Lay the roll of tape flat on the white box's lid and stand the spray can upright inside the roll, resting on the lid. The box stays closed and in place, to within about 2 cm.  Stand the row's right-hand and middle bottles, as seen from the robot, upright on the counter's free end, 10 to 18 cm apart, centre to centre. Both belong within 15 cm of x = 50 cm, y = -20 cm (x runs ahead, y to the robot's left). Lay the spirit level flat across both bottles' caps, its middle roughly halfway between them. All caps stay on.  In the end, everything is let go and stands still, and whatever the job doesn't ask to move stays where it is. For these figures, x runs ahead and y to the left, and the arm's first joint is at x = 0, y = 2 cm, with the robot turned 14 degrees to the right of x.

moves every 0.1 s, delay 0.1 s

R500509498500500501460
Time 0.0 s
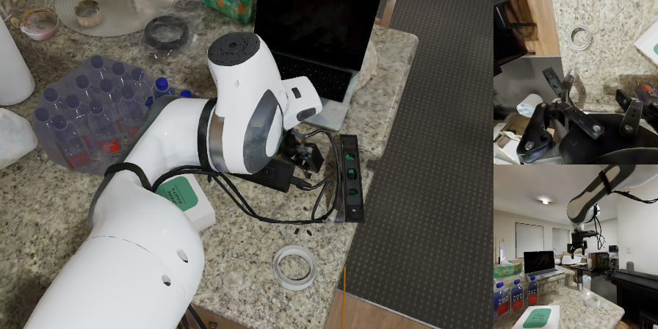C555 R516681378527596510414520546088e457607258

R499518495499500502460
R499531492499499504460
R499540491498499505469
R499545490499498507478
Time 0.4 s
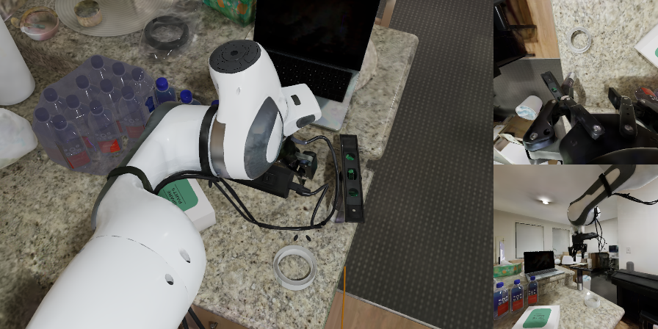C555 R516685376527596508413520546066e458607258

R498547490499498507487
R497546490499498508500
R497545490499498508500
R496545490499497508500
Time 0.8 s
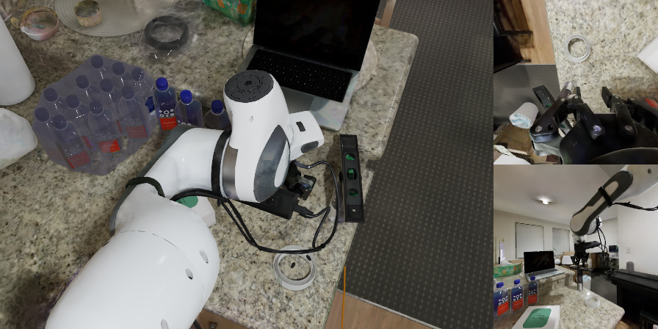C555 R516699373522597506412517545044e459606260

R496545490499497508500
R496545490499497508500
R496545490499497508500
R496544491499497507500
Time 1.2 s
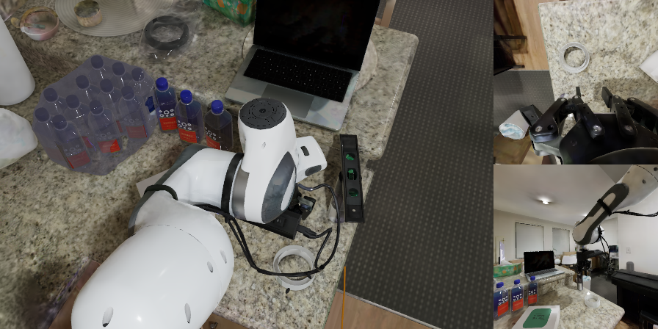C555 R516712369516599504411512544044e461606263

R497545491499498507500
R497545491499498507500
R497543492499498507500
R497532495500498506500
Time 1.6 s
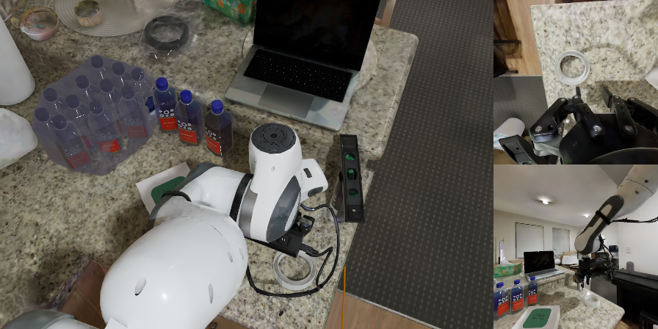C555 R515727365509600501410508542044e465606269

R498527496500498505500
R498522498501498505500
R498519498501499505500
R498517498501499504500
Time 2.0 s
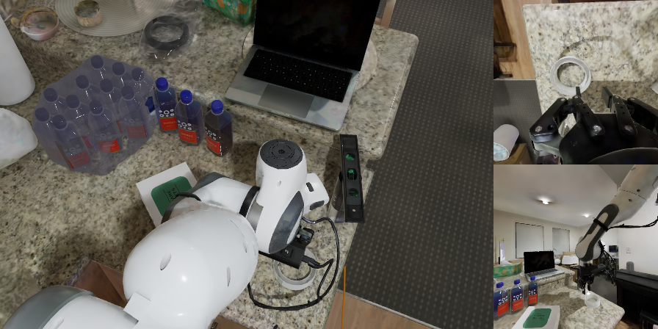C555 R515735363506600500409505541044e467606274

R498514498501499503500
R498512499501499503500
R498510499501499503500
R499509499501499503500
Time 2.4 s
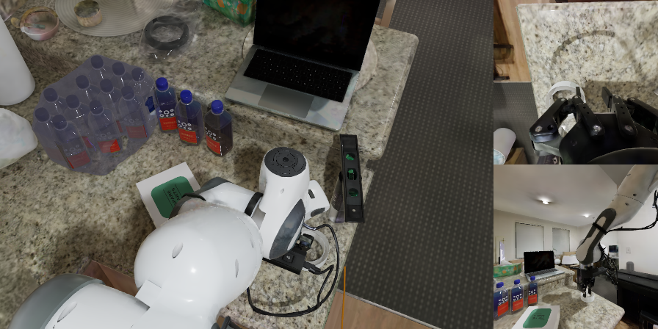C555 R515740362503600499409503541044e469606277

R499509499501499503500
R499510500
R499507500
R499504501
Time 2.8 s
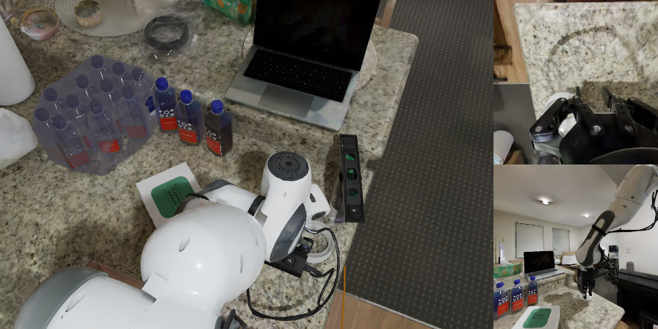C555 R515743362501600499409502541044e470607278

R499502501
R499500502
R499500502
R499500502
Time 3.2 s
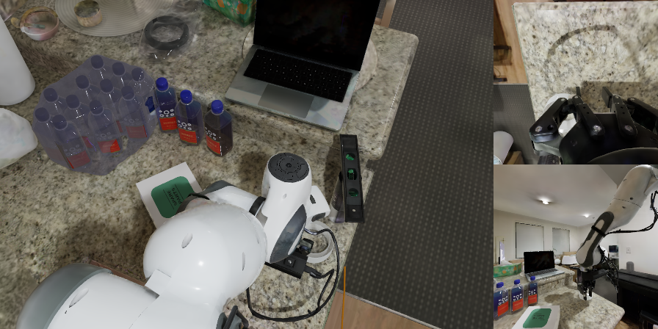C555 R515744361501600498409502541044e470607279

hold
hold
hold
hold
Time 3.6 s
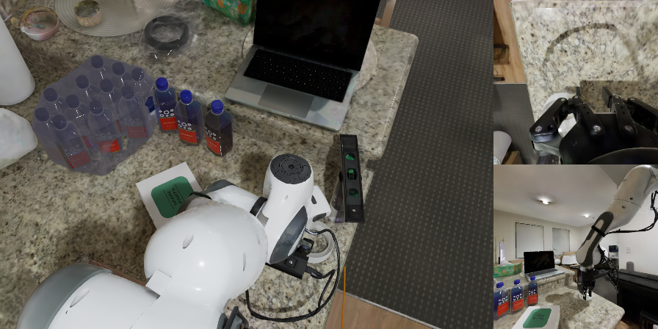C555 R514744362500600500408500540044e471607279

hold
R504500506501503499500
R509499512503506498500
R515500521505511496500
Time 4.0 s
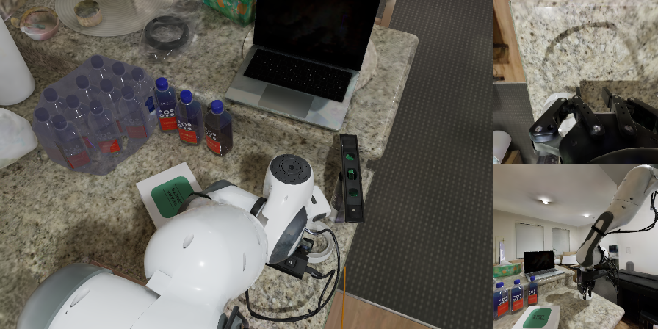C555 R515744363500600501408500540044e471607279

R521500528506515495500
R524500533507518495500
R526501534506518495500
R522501528504514496500
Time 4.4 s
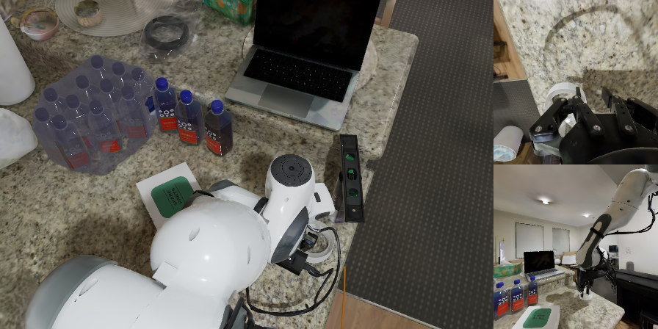C555 R518744368504600507413500549044e472607281

R521502524503512496500
R520501521502511496500
R519500519502510496500
R518500516501509496500
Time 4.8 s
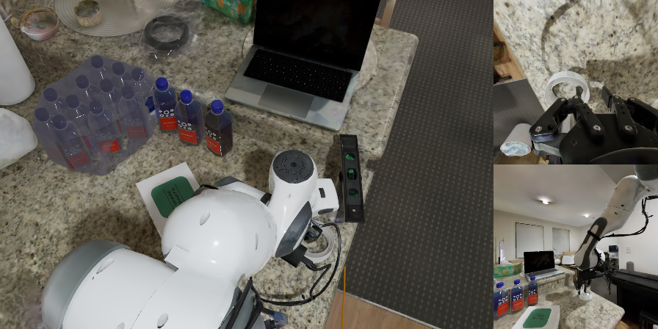C555 R523744376508599513420499560044e474608286

R516500514501508497500
R514500513501507497500
R514500512501507497500
R513500512501507497500
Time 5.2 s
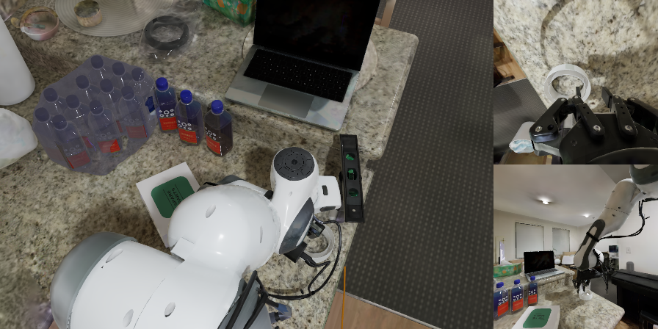C555 R526744379511598515423499564044e475609289

R513500511500506497500
R511500509500505497500
R509500507499504498500
R508500505499503498500
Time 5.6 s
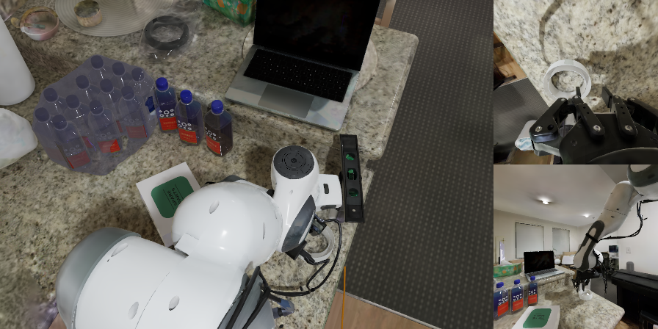C555 R527744381512598516426499567044e476610290

R507500504499502498500
R507499504
R506499504
R506500503
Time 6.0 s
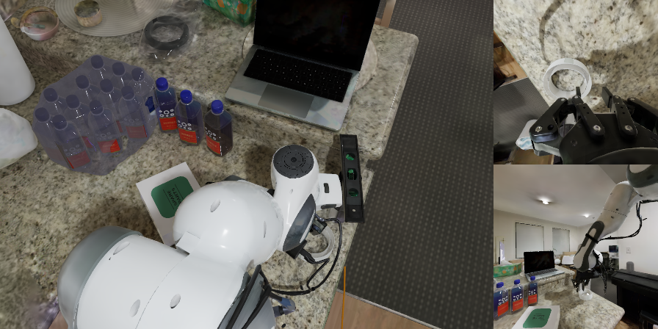C555 R528744381513598516426499567044e476610290

R504500502
R502501501
hold
R498500499
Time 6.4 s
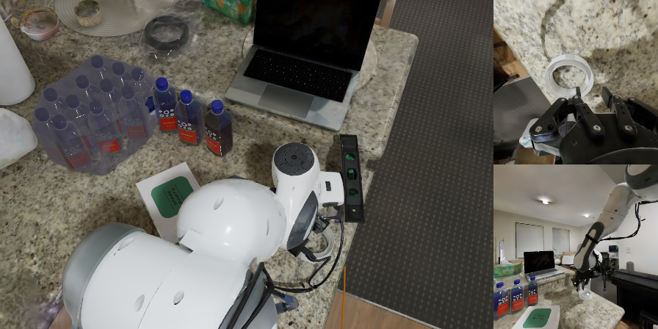C555 R530744382515598515427500569044e477610291

R497499499
R498499499
R498499498
R499499498
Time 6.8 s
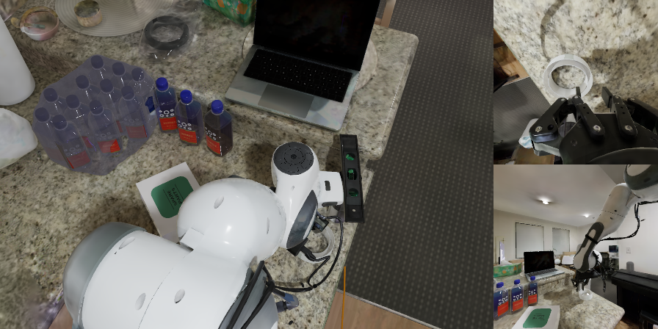C555 R529744382515598515427500569044e477610292

R499499498
R500498499
R500498499
R500498499
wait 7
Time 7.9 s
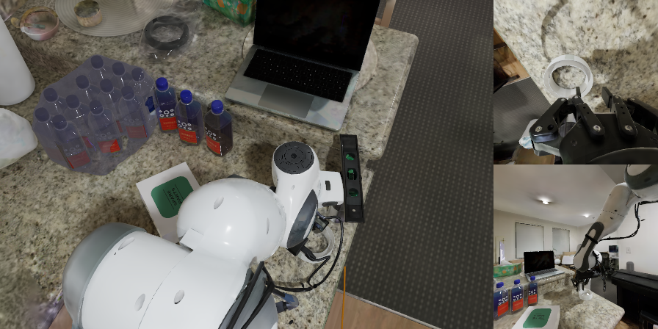C555 R529744382515598515427501569044e477610291

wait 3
R498509498
R497517498
R497525497
R497530499
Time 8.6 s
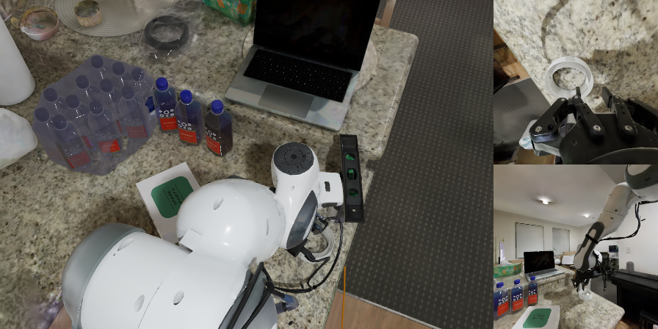C555 R529745381514598514427501569044e477610292

R499531502
R500529504
R501522505502501500460
R502515506502501499460
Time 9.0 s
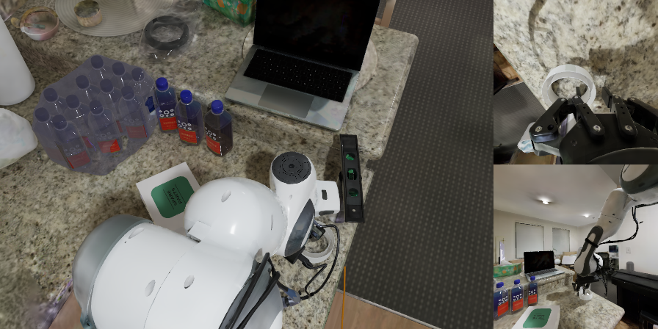C555 R528751380514598513427501568042e478612295

R502509506502501499460
R502506506502501499469
R502506506502501499478
R502506506502501499486
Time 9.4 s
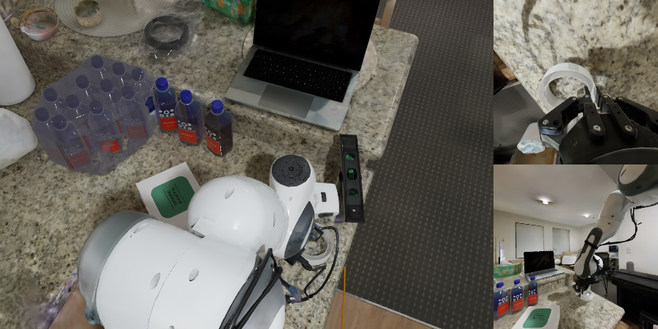C555 R528753380514598513427501568014e479612296

R502506505502500499486
R501506503501500500487
R501506501
R500506500
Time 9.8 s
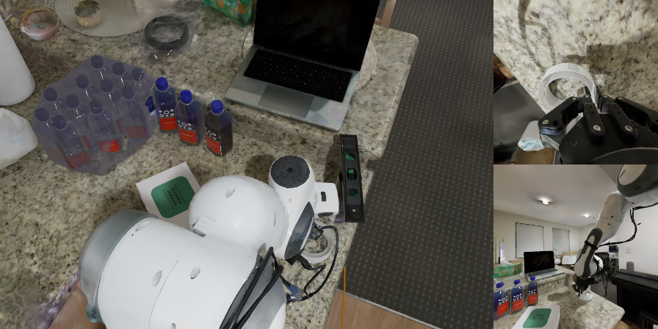C555 R528753381515598515427500569013e479612296

R500506500
R500506500
R499492500
R498477500
R485467503499497500490
R472457506499495500490
R460456507499494501490
R453459506499494501490
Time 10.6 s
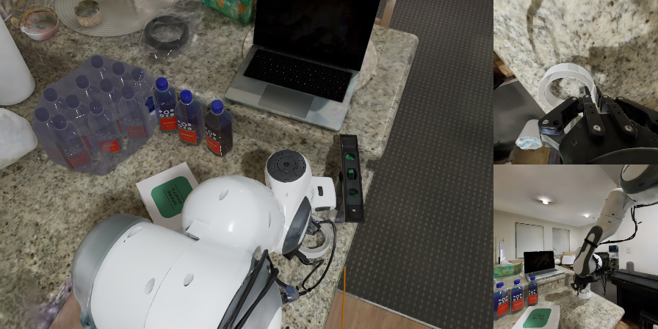C555 R525748384514598516425500567013e477611294

R451465503499494500490
R450471501499495500490
R451475498499495500490
R452477497498495500490
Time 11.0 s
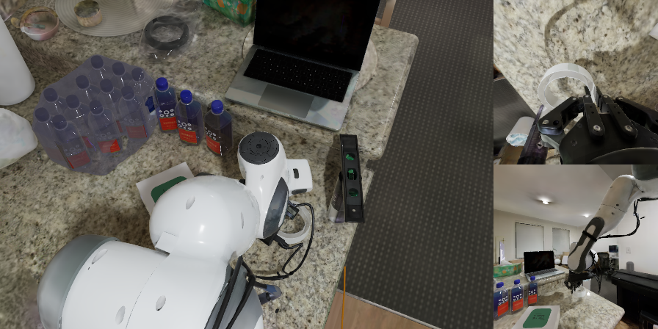C555 R511741388513598517422499562013e472609289

R453477497498495500490
R453477498498495500490
R453477498499495500490
R453478499499495500490
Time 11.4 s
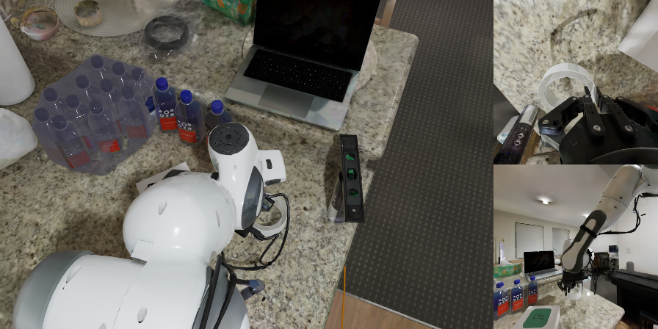C555 R498738391512598518418499558013e469608287

R453479499499495500490
R453480499498495499490
R454481500498495499490
R454482502498495499490
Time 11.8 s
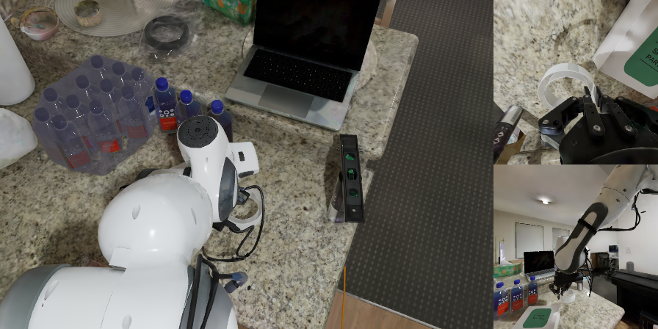C555 R483735394510598519415499553013e466608285

R455483504498495499490
R456485505498496499490
R456486506498496499490
R456488508498495499490
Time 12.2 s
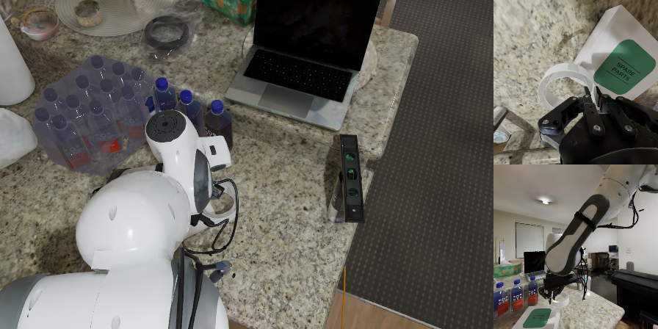C555 R469734396509598519413499549013e464607284

R456491509498495499490
R458493510498495499490
R469495508498497499490
R474496507498497499490
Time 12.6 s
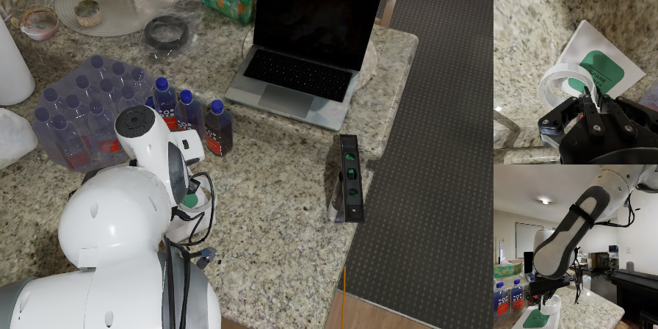C555 R456732398508598520410499544013e462608286

R479497506498498499490
R480496506498498499490
R481496505498498499490
R485495504498498499490
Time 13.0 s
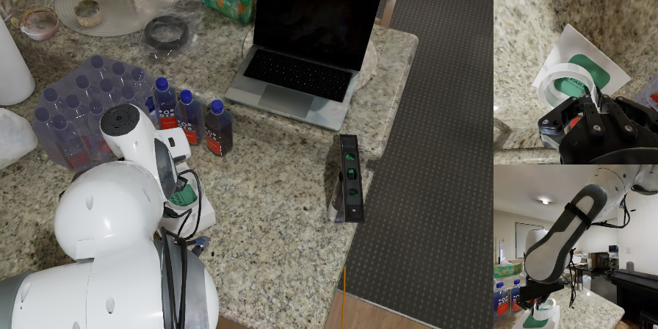C555 R449733400508598521409498542013e461608288

R488495504498499499490
R490495503498499499490
R490495503498499498490
R489495502498499498490
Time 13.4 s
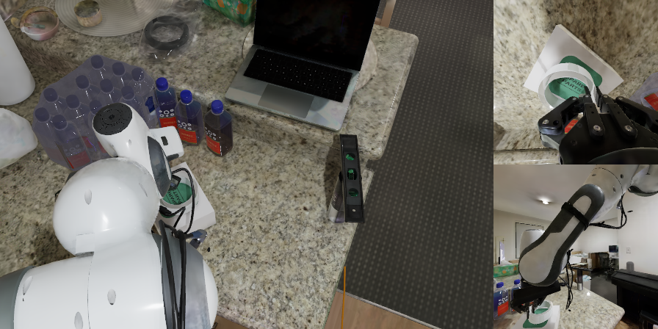C555 R446734401507598521409498541013e461609290

R489495502497499498490
R492494501497499499490
R495494501
R498493500
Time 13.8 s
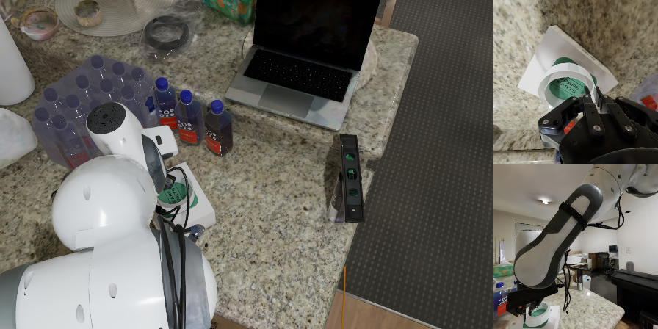C555 R443734402507598520408499540013e461609291

R498493499
R499493499
R499493499
R498493499
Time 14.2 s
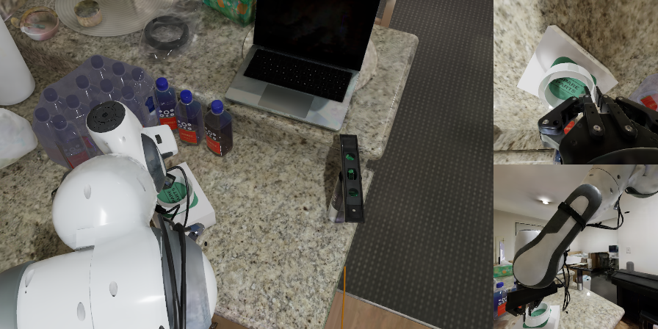C555 R443734402508598520408499540013e461609292

R498495499
R499497499
R500498498
R501499498
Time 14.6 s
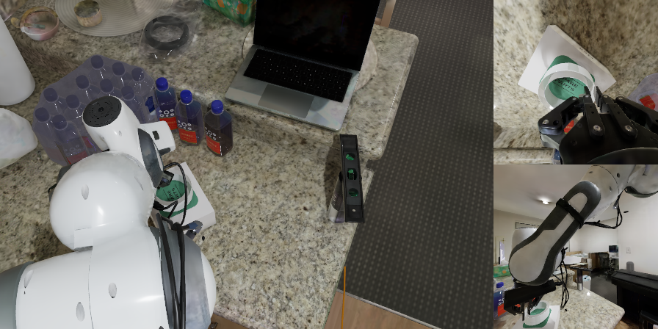C555 R442733403508598519408500540013e461609292

R501499498
R501499498
R501499498
R501499498
R501499498
R501499498
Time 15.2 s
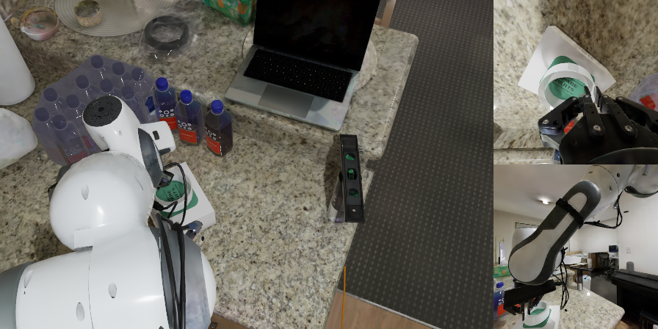C555 R442733403508598518408500540013e461609292

R501499498
R501500498
R501500498
R501501498
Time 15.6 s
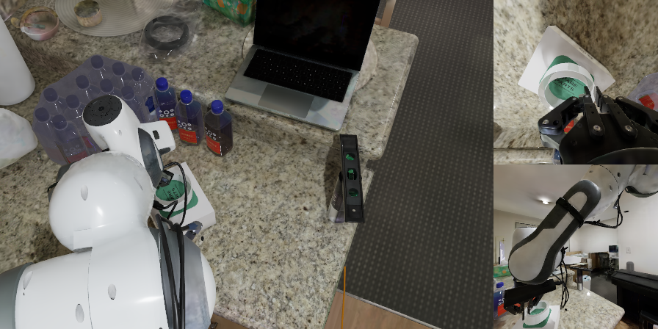C555 R442733403508598518408500540013e461609291

R501501498
hold
hold
hold
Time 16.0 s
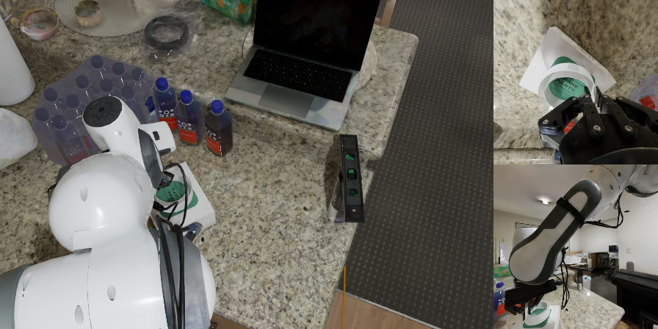C555 R442733402508598518408500540013e461609291

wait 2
R500503502
R500507503
R500510504
R500513505
R499515507
R499517508
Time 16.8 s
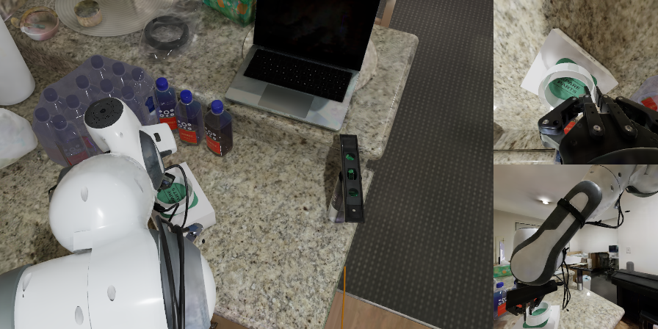C555 R443734401508598517408501540013e461609291

R499515509
R499513509
R499509509502500499531
R499506509502500499531
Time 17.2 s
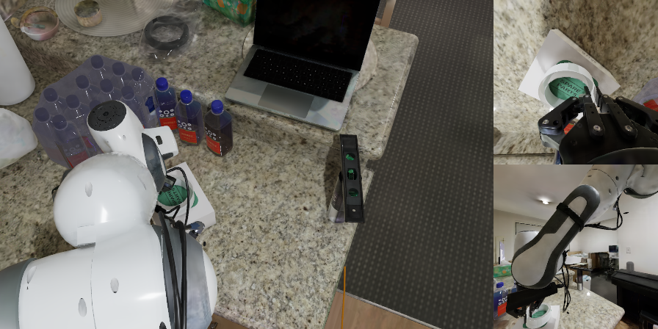C555 R443736401508598517408500540013e461610293

R499505509502500499530
R499505508502500499522
R499503508502500499513
R499501508502500499505
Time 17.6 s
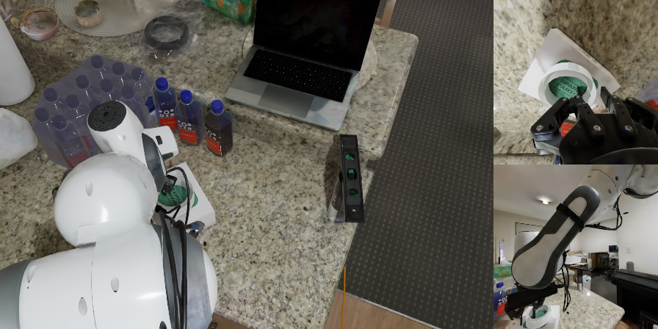C555 R443736401508598517408500540042e461610293

R499487508
R499472509
R507460518500500500520
R515452524497500501520
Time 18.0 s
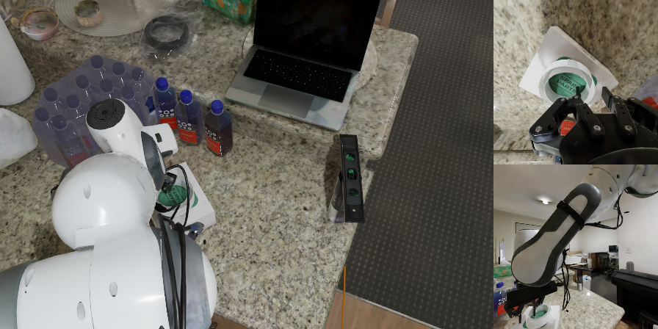C555 R443734402508598518408500540044e461610292

R522458531495500502517
R526467537494500502508
R528479540494500502500
R527487542494500502500
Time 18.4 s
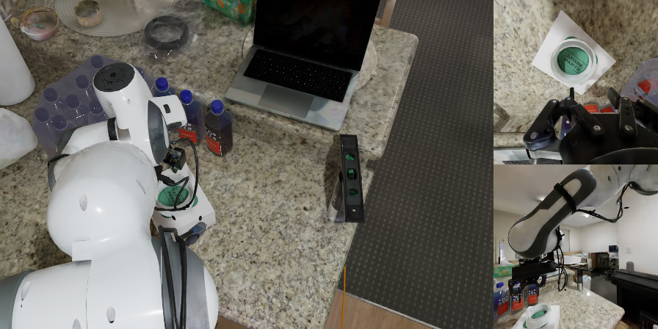C555 R449720407507598516408500540064e461609288

R526493545494500503500
R526495547494500503500
R527495548494501503500
R527495549494501503500
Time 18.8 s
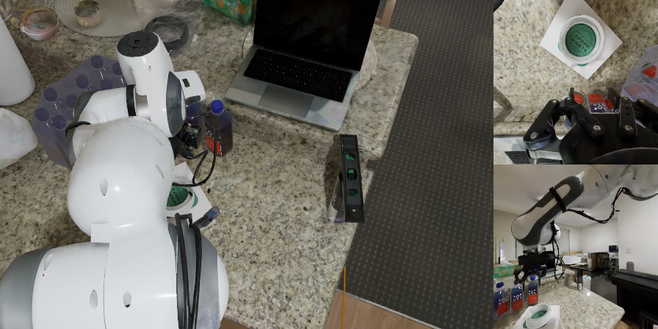C555 R458713417506599512408500539064e464611295

R527495549493501503500
R528495550493501503500
R528496551494500503500
R527498550494501503500
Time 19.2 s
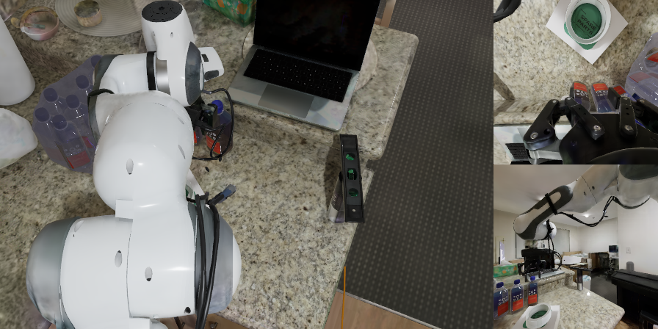C555 R465709425504600508408501540064e467614303

R521502541495501503500
R519505538496501503500
R516507534496501502500
R516507532497501502500
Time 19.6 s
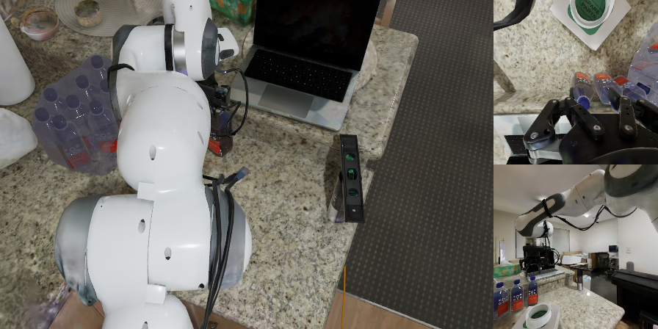C555 R472705434502600504408501539064e470619312

R515507529497501502500
R514508525497501501500
R513509523497502501500
R512509521498502501500
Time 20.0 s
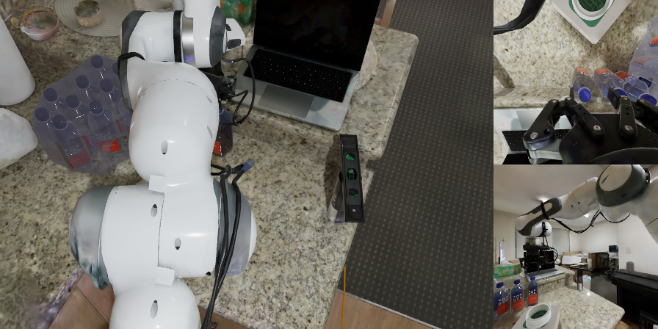C555 R475704440501600502408500538064e471624319

R512510520
R512510520
R512510519498502501500
R511511516
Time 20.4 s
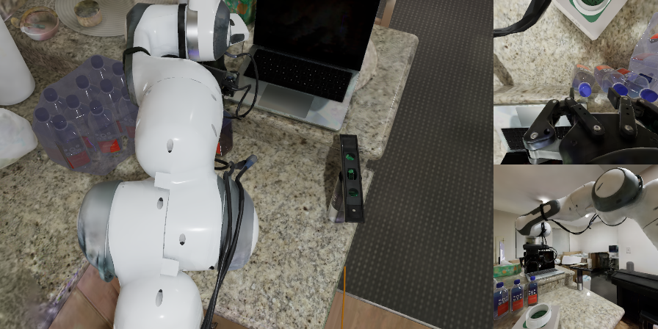C555 R476703443500600502408500539064e472626321

R510511514
R509512512
R508512511
R508512510
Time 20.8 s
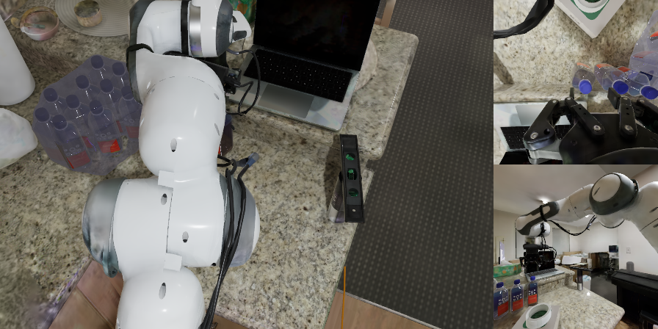C555 R477703444500600501408499539064e473628323

R507512509
R507511508
R505508507
R503504505
